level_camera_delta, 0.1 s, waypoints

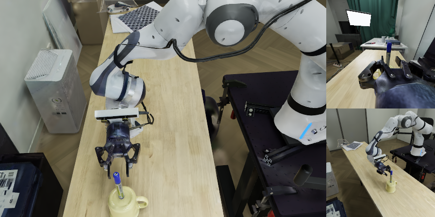R -132 716 437, 11 8 -99, -99 0 -11, 50. Camera 877, 0 71 70, 100 0 0

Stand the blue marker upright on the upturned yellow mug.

R498490524502499500526
